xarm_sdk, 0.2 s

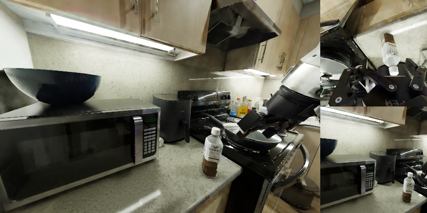R 375 22 237, 43 -20 -88, 38 92 -2, 88. Camera 265 422 383, 85 -48 -21, -48 -87 5
arm.set_servo_cartesian([374.5, 21.7, 236.8, -178.5, 28.2, 158.4])
arm.set_gripper_position(847)

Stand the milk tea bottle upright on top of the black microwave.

arm.set_servo_cartesian([392.4, 40.9, 235.3, -179.2, 34.7, 156.0])
